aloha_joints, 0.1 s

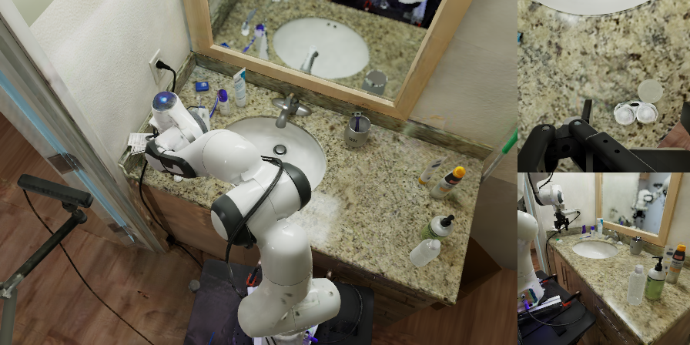R joints 24 19 20 -113 -12 133 -58, 461 409 99, 6 -1 -100, -95 -29 -5, 83. Camera -188 40 1371, 44 8 -89, 18 -98 0
[0.414, 0.326, 0.346, -1.976, -0.203, 2.316, -1.009, 0.94]

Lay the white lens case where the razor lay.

[0.456, 0.408, 0.371, -1.920, -0.202, 2.309, -1.013, 0.93]
